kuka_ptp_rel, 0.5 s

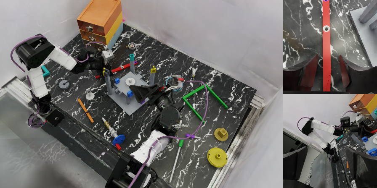R joints 5 66 34 61 -66 77, 240 -117 336, 29 94 18, 65 -5 -76, 90. L joints -8 101 35 31 17 10, 390 204 26, 74 -41 -54, -47 -88 2, 49. Camera -167 -423 1105, 42 31 -85, 60 -80 1

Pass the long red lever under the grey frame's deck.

L: PTP_REL {A1 -0.40, A2 3.43, A3 0.60, A4 2.98, A5 -0.47, A6 0.00}
L: GRIP(49.6)
